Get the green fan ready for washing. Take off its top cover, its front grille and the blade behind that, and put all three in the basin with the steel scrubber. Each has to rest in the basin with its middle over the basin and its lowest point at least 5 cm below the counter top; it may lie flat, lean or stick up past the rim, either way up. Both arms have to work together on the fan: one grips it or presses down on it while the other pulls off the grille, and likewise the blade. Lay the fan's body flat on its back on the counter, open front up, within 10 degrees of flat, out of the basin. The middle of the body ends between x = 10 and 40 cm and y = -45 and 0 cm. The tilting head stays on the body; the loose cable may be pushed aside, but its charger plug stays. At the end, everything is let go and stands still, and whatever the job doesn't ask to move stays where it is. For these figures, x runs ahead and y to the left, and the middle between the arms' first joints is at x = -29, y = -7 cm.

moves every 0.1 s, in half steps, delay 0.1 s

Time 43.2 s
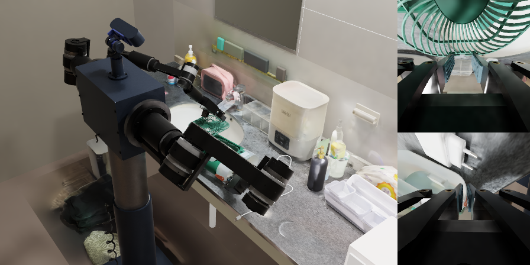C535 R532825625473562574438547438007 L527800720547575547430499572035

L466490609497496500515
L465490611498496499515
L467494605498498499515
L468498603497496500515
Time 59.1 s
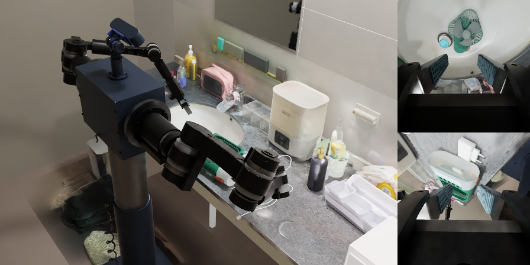C535 R542799612472561574437547438049 L489813751544589510479500598058

hold
hold
hold
hold
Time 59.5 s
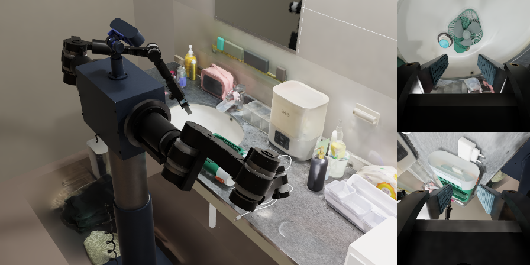C535 R542799612472561574437547438049 L489813751544589510479500598058

done
